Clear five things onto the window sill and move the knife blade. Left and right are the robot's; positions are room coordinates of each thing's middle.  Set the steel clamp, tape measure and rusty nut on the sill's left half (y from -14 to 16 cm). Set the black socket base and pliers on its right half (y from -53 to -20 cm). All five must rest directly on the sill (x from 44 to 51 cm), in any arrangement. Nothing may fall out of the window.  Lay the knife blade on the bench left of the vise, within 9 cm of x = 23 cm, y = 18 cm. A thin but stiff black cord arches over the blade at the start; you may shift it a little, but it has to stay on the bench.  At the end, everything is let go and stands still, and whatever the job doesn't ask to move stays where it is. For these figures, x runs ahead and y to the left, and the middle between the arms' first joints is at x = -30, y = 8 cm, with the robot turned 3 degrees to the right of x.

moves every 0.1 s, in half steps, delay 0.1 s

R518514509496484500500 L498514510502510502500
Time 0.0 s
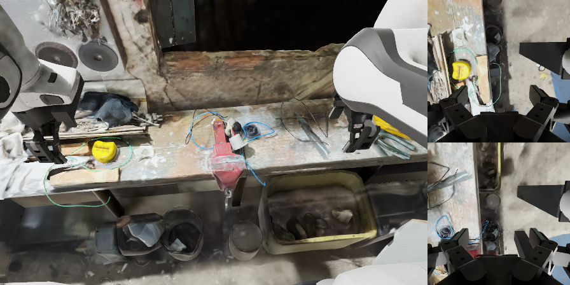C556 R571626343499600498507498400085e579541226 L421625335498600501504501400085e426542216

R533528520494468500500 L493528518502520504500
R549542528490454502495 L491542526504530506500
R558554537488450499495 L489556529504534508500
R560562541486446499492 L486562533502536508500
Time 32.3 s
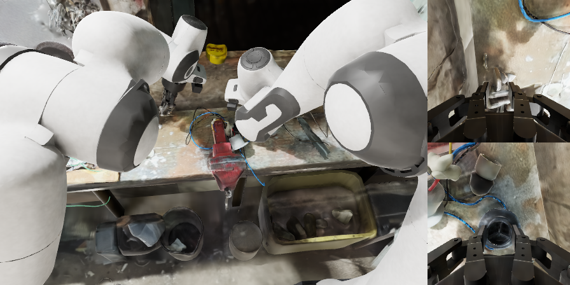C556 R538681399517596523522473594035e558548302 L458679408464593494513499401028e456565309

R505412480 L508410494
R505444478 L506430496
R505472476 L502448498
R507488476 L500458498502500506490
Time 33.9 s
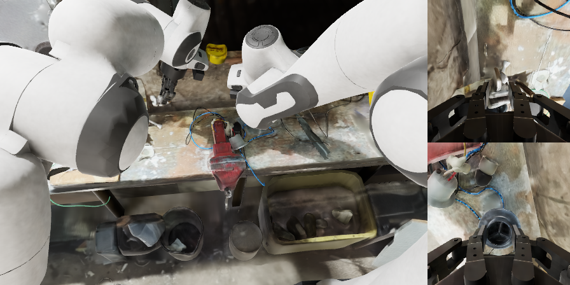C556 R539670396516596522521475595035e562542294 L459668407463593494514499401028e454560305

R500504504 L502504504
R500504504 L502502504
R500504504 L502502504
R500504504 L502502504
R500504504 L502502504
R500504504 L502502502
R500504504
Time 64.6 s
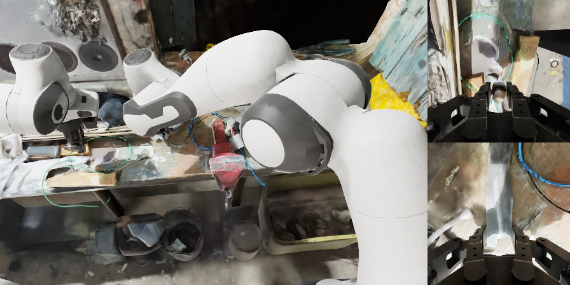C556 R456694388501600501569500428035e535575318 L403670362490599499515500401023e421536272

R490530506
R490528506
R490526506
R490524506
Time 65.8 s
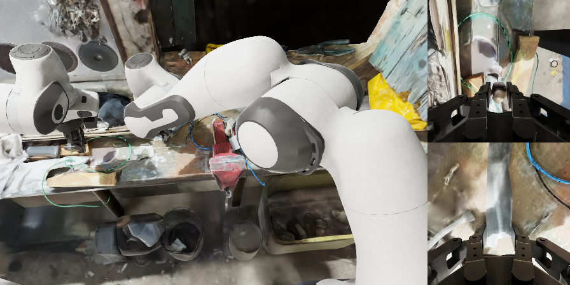C556 R455697390500600500568500427035e534578319 L403670362490599499515500401023e421536272

R500502496
R500502496
R500502496
R500502496
R500502496
R500502496
R500502496498500502518
R500502496498500502518
R500502496498500500518
R500502498500500500513
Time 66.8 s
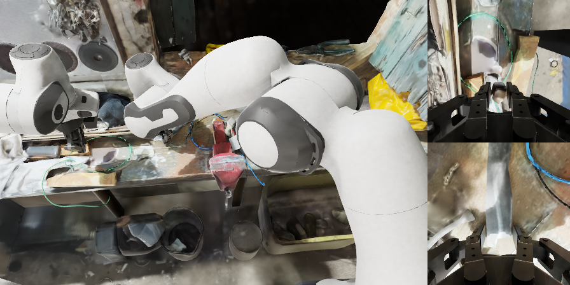C556 R455698389500600500568500427046e534579319 L403670362490599499515500401023e421536272

R502496502
R502496502
R504496502
R502496502
R502496502
R502496502
R502496502
R506480500
R508466496
R517440489
R525418479
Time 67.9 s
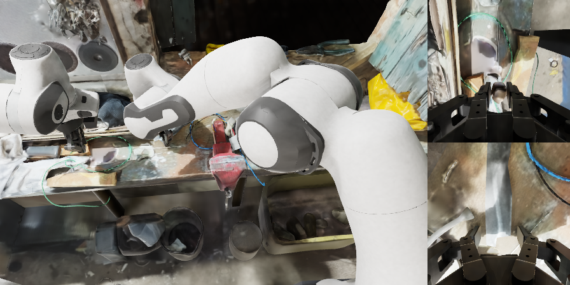C556 R454697389500600500568500427053e534578319 L403670362490599499515500401023e421536272

R540404464
R554398449
R565400439
R569402433494500498500
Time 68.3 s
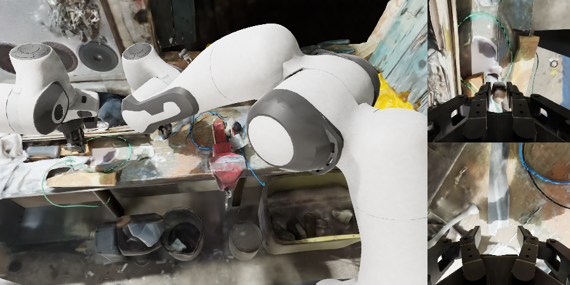C556 R456685388499600503569503427053e538569315 L403670362490599499515500401023e421536272

R575406433494500498500 L523494517502510502490
R579412434494500498500 L547486532502520504490
R589418438494500498500 L566482547504528506490
R595424442494498498500 L576480554504532506490
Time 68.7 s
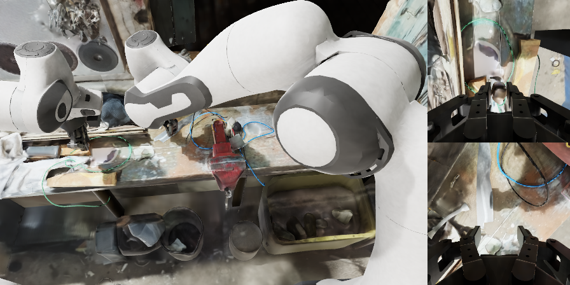C556 R463673382499600503568503426053e544558309 L408669366489599501509502400023e422536272

R603434449494498498500 L577480556504536508490
R608442453494498500500 L573480556502536508490
R614454459494498500500 L569480555502536510490
R616460463494496500500 L569478557504536510490
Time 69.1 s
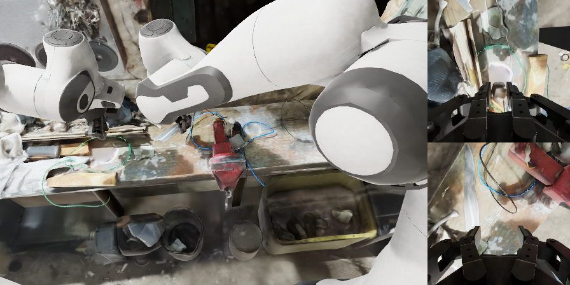C556 R476666380500600502567501426053e551550302 L421665374488599504493504400023e425536275

R614468469494496500500 L567478557504538510490
R611472473 L569478557504538510490
R609474475 L569478557504536510490
R609474475 L569478557504536510490
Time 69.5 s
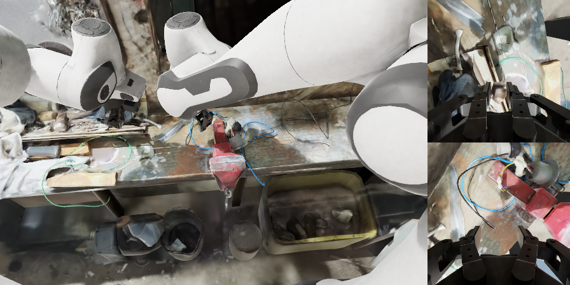C556 R490663379502600500568499427053e557545297 L433662382486599509476505403023e429537278

R607474477 L569476557504536510490
R607474477 L569476559504536510490
R607474477 L569476559504536510490
R607474479 L569474561506536510490
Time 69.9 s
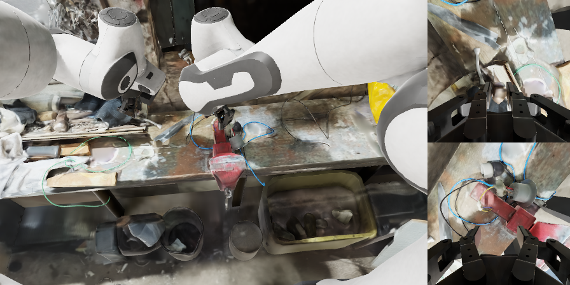C556 R505661380502600500568498427053e562541292 L444659390485598513460506409023e432539282

R607474479 L569474561506536510490
R605474479 L569474561506536510490
R603476477 L569474561505536512490
R601476477 L569472561505536512490
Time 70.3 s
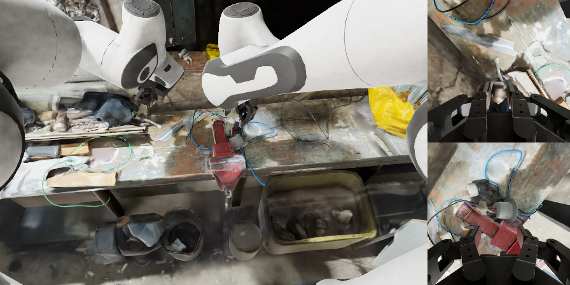C556 R519659380502600500568498427053e566539288 L456656398485597518445507417023e436541286

R601476477502498506500 L569472561505536512490
R599476477502498506500 L571472563506536510490
R599476477502498506500 L571470563506536510490
R599476477 L569470563506536510490
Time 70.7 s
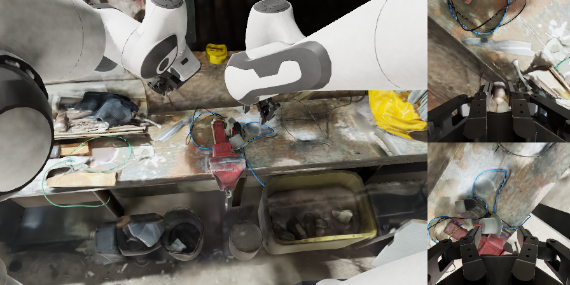C556 R534657381502600500568498427053e569537283 L468653406486597522432507427023e440544291

R597476477 L571470563507536512490
R597476477500500506500 L571470565507536512490
R595476476500500506500 L573468566507536512490
R593476476500498506500 L573468566507536512490
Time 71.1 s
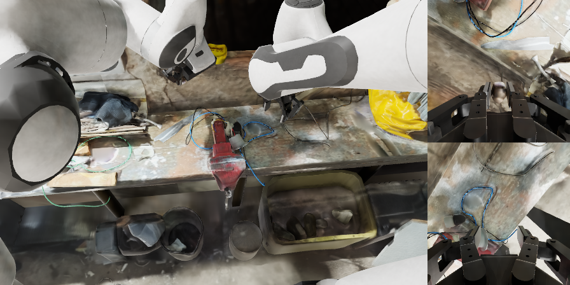C556 R548655382502600501568499426053e572536279 L479650414488596526420506440023e443548296

R591476474498498506500 L573466566507536512490
R591476472498498506500 L573466566507536512490
R591476472498498506500 L575466568507536512490
R590476470498498506500 L575466568508536510490
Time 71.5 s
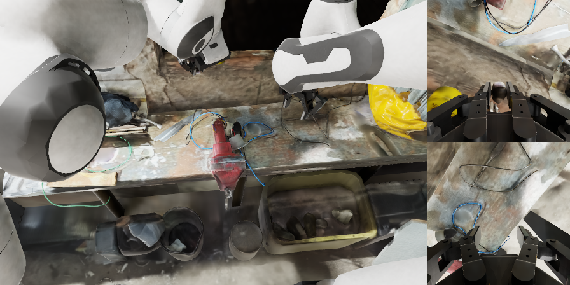C556 R563653383503600501568499426053e575535277 L491647422490595530411504455022e447553301

R590476470498498506500 L577466570510536510490
R588476470498498506500 L577466570510536510490
R560480469498498506500 L577466568509536512490
R531484469498498506500 L579466568509536512490
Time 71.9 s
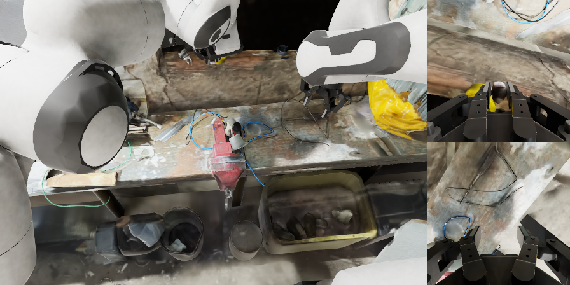C556 R575651383503600501567499426053e576535276 L501645429493594533405504469022e450559306

R505486470498496506500 L581474570509536512490
R495488470498496506500 L583480570511536513490
R493488470498496506500 L583492572511536513490
R493488470498496506500 L583502572511536513490
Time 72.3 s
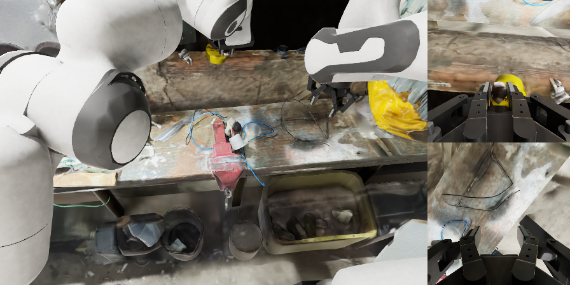C556 R578651383502600501568499426053e577535275 L513643438496593536401501488022e455570313

R493490474498498506500 L569518563510530510490
R497492480 L555528557510522508490
R499496488 L538520542510516506490
R500500496 L524518533510510506490
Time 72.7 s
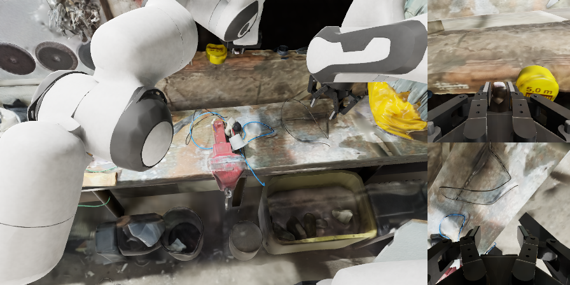C556 R577649379500600500568500427053e577534272 L521650445499593537400499499022e460583319

L517510525510508506490
R502504504 L515504521508506506490
R500504506 L515498519508506506490
R500504506 L513494517508506506490
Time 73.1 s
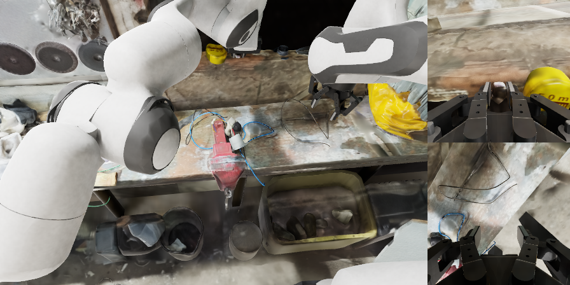C556 R578649379500600500568500427053e577534271 L522656448499593537400499499022e461590321

R498504506 L513494515508506506490
R498504506 L513494513508506506490
R498502506 L514490511508506506490
R500504506 L512488505508506506490
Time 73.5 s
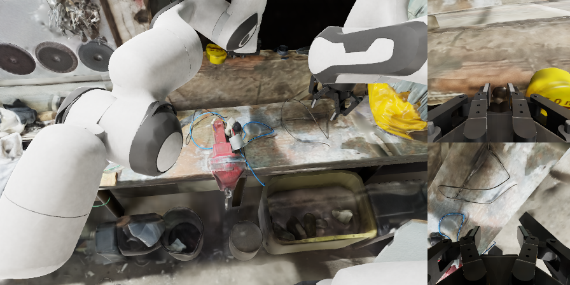C556 R578649379500600500568500427053e577534271 L522658449499593537400499499022e461593322

R500502506 L510492498508506506490
R500502506 L508492498508506506490
R500502506 L508492498508506506490
R500502506 L508492498508506506490
R500502506 L508492498508506506490
R500502506 L508492498508506506490
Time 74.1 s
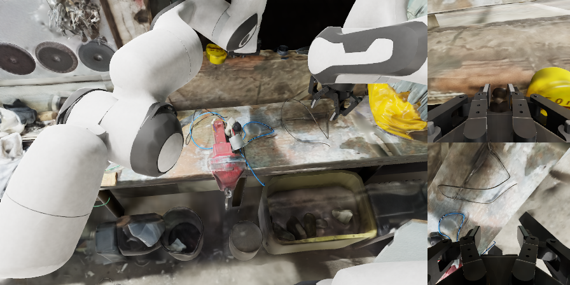C556 R577649379500600500568500427053e577534271 L522658449499593538400499500022e462594322

R500500506 L508492496506506506490
R500500506 L508492496506504504490
L506492496504504504490
L502492494
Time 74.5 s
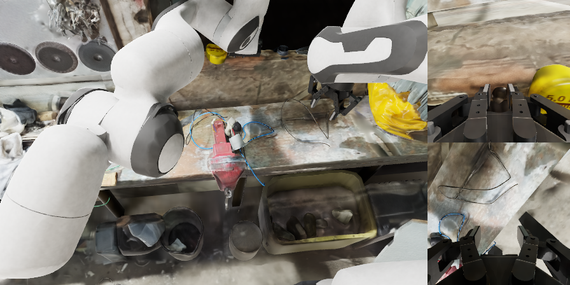C556 R577649379500600500568500427053e577534272 L523658450498592540400497502022e462594322

L502492494
L502492494
L502492494
L500494496
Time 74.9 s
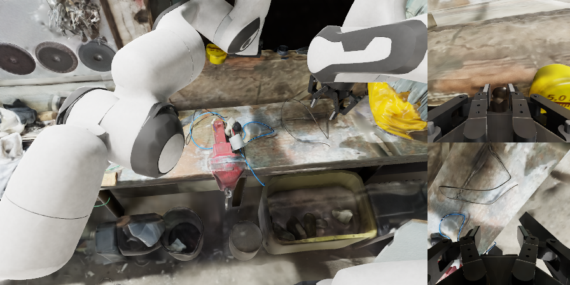C556 R577649380500600500568500427053e577534272 L523658449498591541400496503022e462593322

L498494498
L496494500
L494494502
L494494502
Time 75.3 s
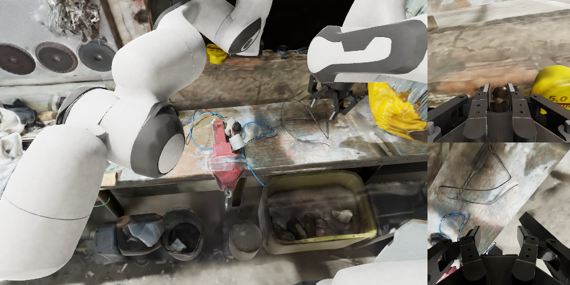C556 R577649380500600500568500427053e577534272 L523658449498591541400496503022e462592321

L496496502
hold
hold
hold
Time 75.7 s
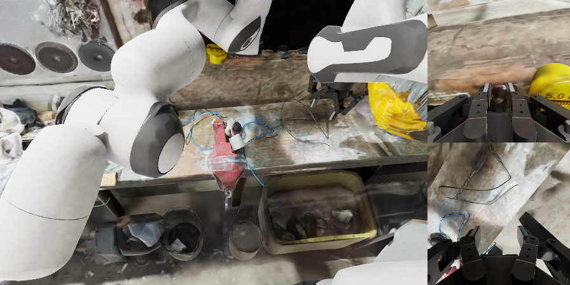C556 R577649380500600500568500427053e577534272 L523657449497591541400496503022e462592321

hold
L500500500498498498518
L500500500500498498518
L502498502500498498518
L502498502500498498511
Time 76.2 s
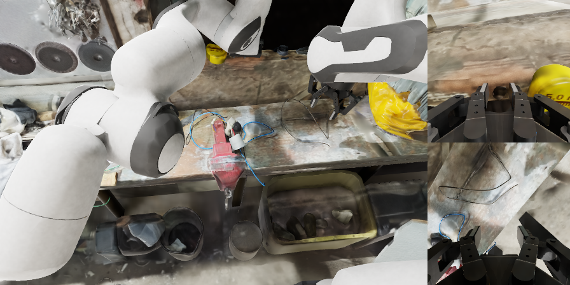C556 R577649380500600500568500427053e577534272 L523657449497591540400496503040e462592321

hold
hold
hold
hold
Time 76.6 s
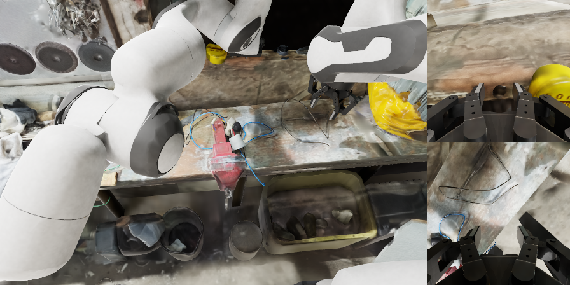C556 R577649380500600500568500427053e577534272 L523657449497591541400496502040e462592321

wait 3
L500490492
L501480484
L499458472
L500442458
L501434442
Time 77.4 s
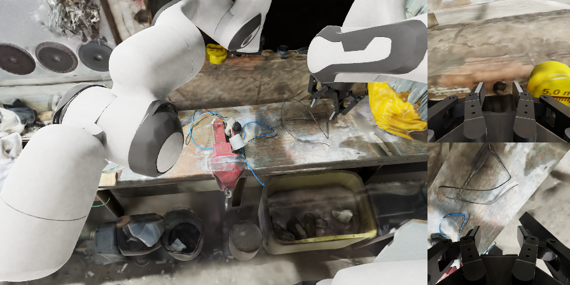C556 R577649380500600500568500427053e577534272 L523654448498591541400497501040e462589321

L503432428
L504438418
L504444412
L502450412
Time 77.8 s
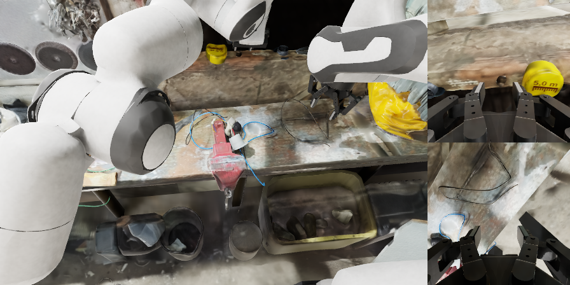C556 R577649380500600500568500427053e577534272 L525642440498592540400498501040e460576315

L500452414
L497468436
L492484458
L491498478
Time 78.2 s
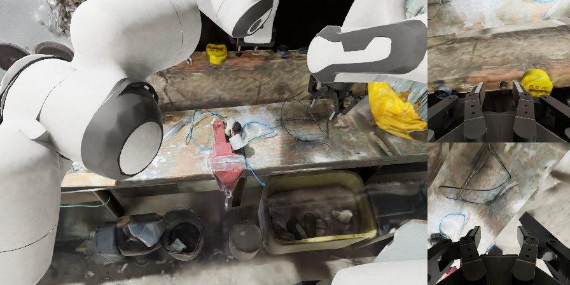C556 R577649380500600500568500427053e577534272 L526635431498592539400498501040e459567309

L492506490
L494508496
L494506498
L494502498
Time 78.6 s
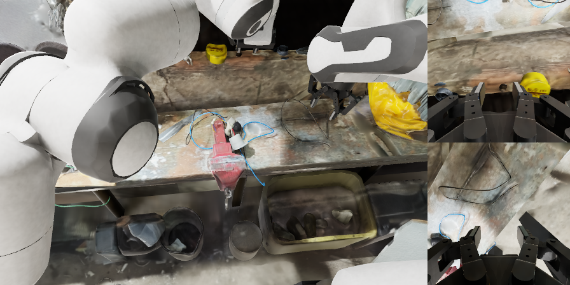C556 R577649380500600500568500427053e577534272 L526636429498592539400497502040e458565308

L492496498
L494494500
L494494500
L498496502
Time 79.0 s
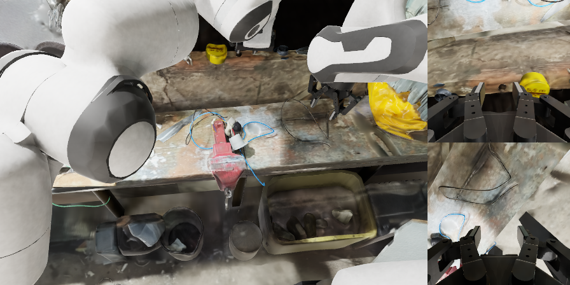C556 R577649380500600500568500427053e577534272 L525636429498592540400497502040e458564307

hold
L502504502
L502504502
L502504502
L502502504
L502502504
L502502504
L504502504
L504502502
L504502502
L504502502
L504502502
L504502502
L504502502
L504502502
L504502502
hold
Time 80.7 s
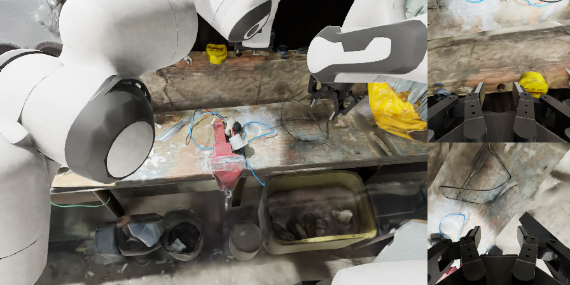C556 R577650380500600500568500427053e577534272 L525636429498591540400496502040e457563307

hold
L502498504
